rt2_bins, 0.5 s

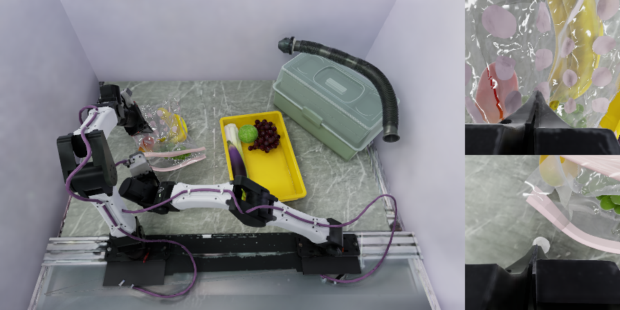R 235 295 44, 81 37 -46, 46 -89 9, 0. L 413 300 90, 51 -29 -81, 27 -84 48, 0. Camera -206 22 942, 51 -2 -86, -2 -100 1

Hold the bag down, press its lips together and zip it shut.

0 129 126 132 127 129 130 255 128 128 128 128 128 128 255
